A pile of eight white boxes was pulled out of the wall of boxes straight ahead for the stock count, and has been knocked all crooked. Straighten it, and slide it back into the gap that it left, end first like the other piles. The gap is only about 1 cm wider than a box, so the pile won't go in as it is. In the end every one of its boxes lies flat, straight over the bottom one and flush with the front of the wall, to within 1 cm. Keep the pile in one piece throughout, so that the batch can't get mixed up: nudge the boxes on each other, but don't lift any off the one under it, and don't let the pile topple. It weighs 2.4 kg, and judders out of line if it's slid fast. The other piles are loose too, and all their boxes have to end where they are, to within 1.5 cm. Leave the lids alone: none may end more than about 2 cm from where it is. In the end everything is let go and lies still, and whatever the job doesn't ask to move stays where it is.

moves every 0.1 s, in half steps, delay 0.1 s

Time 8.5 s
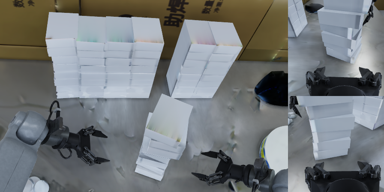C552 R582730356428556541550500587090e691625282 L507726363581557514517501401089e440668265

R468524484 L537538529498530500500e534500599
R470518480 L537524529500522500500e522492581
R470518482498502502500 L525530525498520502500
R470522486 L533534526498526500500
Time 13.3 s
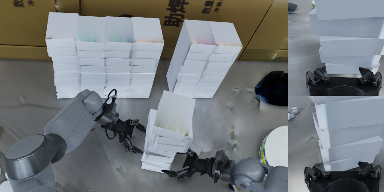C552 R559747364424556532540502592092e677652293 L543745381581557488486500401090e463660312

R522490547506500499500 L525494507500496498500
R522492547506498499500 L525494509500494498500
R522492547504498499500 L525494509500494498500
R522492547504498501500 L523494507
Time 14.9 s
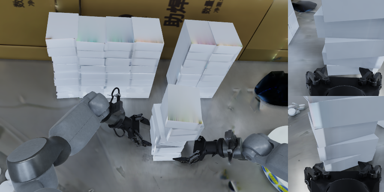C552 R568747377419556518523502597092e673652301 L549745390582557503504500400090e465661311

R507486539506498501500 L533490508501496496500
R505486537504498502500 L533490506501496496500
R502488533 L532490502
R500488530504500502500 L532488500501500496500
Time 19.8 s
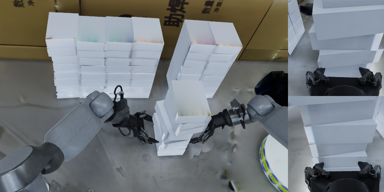C552 R574736390418556490489501599091e659650321 L552738390582557510512500401090e460663306

R471474519503498506500 L536470515503504492500
R471474519503498506500e486492518 L536468515503504492500
R471474519503498506500e485490520 L536468517503502494500
R470476514503498506500 L536468515503502492500
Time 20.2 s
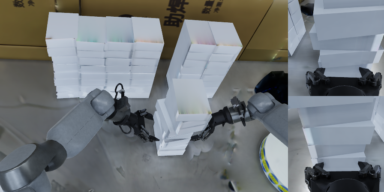C552 R575736392418556490489501599091e658649323 L553737392582557509512499401090e461663307

R470476512503498506500 L537468513505504493500
R497488506501498504500 L512484503502502496500
R524500501500500500500 L488500497500500500500
R522502501 L469496490
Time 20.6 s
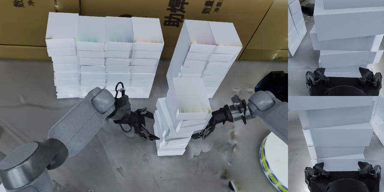C552 R575735393418556490488500599091e658648324 L553737393582557510512499401090e461662308

R516502502 L451494486
R504464499 L471460476
R503428494 L498426467
R492444501 L529444479e484504480
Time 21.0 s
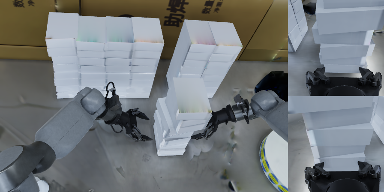C552 R577731392418557490489502599091e660647323 L545732389581558510513499401090e455661304

R481482504 L537484495e515516496
R473498493e497494508 L534498498
R471494486500498502500e501492504 L523492507500502498500
R471484486501496504500 L527484511
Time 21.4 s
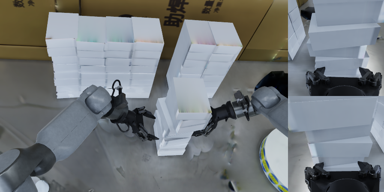C552 R574727392418557491489501599091e663644322 L550728388582557509512499401090e455662303

R462480483501496508500 L537478509503504494500
R472480498501498506500 L537476509503504494500
R481478510501498506500 L537474513503502494500
R482476514501496506500 L540472517503502494500
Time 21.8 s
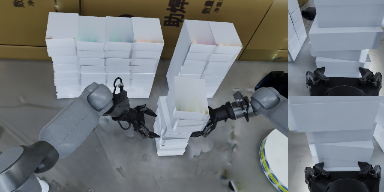C552 R573726391418556491489500599091e663643322 L551727390582557509512499401090e456661305

R482476516501496506500 L540472519503504494500
R478476513501498506500 L536472515503504494500
R475476509503498506500 L533474510503502494500
R503484506501498504500 L511482505502502496500
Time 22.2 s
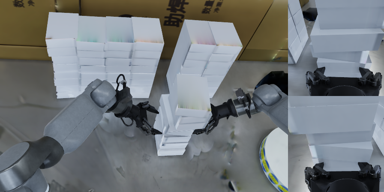C552 R575726393418557490489501599091e662643323 L553727393582557509512499401090e459661307

R531490506502498502500 L489490507502500498500
R550498506500500498500 L477496507500500500500
R538466503 L478466511
R516426500 L490428517
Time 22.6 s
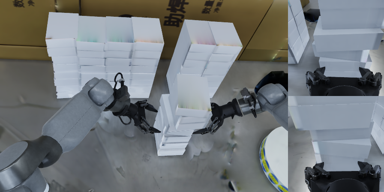C552 R580724393418556489488501599091e663642323 L551725394582557509512499401090e458660307

R490442499e525464493 L514444516
R480482499e506482503 L530484506e518510504
R476502499 L531502492e518518498
R473492505502498502500 L528492489
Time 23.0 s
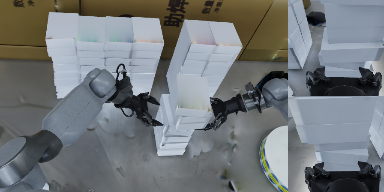C552 R579717393418557490489501599091e667637322 L553717397582557510512500401090e458659309

R467484508 L528484487501502496500
R459480509501496506500 L538480485503504494500
R458478499501496508500 L526480485503504494500
R459478491501496506500 L512480485502504496500
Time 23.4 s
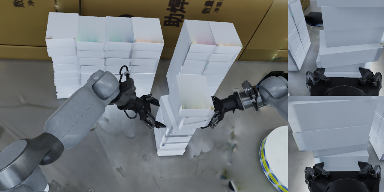C552 R577716394418557490489501599091e665637323 L555717395582557510512500401090e458660308

R457478489501496506500 L512480485501504496500
R461478489501496506500 L516480488501504496500
R487482494501498504500 L492482485
R504486497 L466486482500502498500
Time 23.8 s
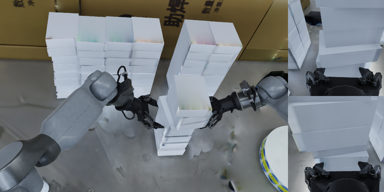C552 R575715393418556490488501599091e666637323 L553716393582557510512500401090e456660306

R520492503502500500500 L454492484
R524498505e508484499 L461500489500498502500
R516462504e517470496 L487466478
R507426505 L506426469
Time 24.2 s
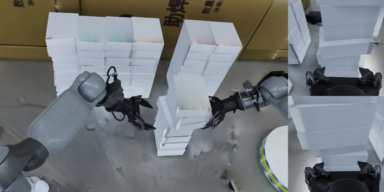C552 R577714393418556490488501599091e667636322 L545715390581557510512499401090e450658302

R503440506 L510440481
R501476504 L509476493e501506496
L502498496e506510497
L504498497
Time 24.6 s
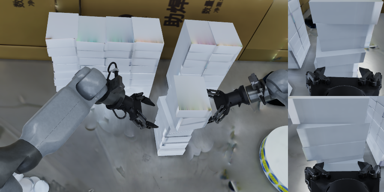C552 R577705393418556490488500599091e670632321 L545706388582557510512500401090e447657300

L504498499
L504498499
hold
hold
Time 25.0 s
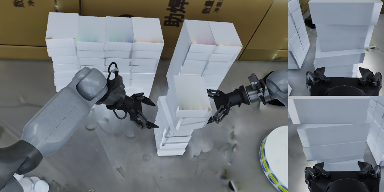C552 R577705393418556490488500599091e669632321 L546706387582557510512500401090e448658300

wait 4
R488502502 L515504508
R475506503 L532506518
R470500496 L532502518
R471496488 L518498514500500500500
R474490485500498502500 L519492510500502498500
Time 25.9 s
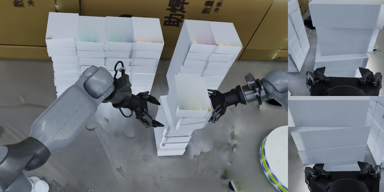C552 R574706394418556491489500599091e669632322 L550707390582557510512500401090e451658303

R468486480499496506500 L525488507501504496500
R478486495501496504500 L523488507
R485486504501496504500 L527486511
R487484508501496504500 L528484516
